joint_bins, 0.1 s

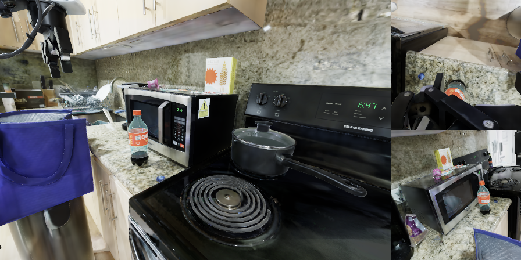R joints 2 -25 19 -123 -2 98 10, 402 137 330, 2 -17 -99, -17 97 -17, 88. Camera 325 -461 329, 70 65 -29, 69 -72 5

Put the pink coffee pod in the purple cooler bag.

128 133 127 133 129 131 123 255
